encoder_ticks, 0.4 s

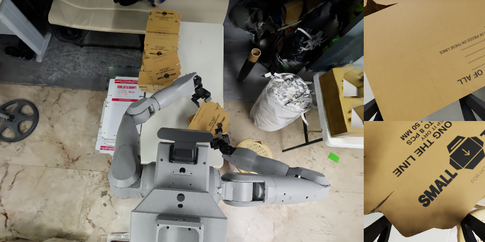R joints -11 -75 69 131 -70 -13 -43, 318 -220 124, 59 18 -79, 33 -94 3, 78. L joints 56 12 -78 -58 0 -10 80, 559 -118 124, -41 -35 -84, -65 76 0, 80. Camera -5 6 1470, 30 1 -95, 8 -100 1
1925,1197,2838,3541,1251,1905,1554,78,2686,2182,1163,1384,2051,1936,2955,80

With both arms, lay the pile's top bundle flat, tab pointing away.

1904,1199,2824,3545,1283,1903,1598,76,2658,2211,1182,1311,2086,1977,2957,79
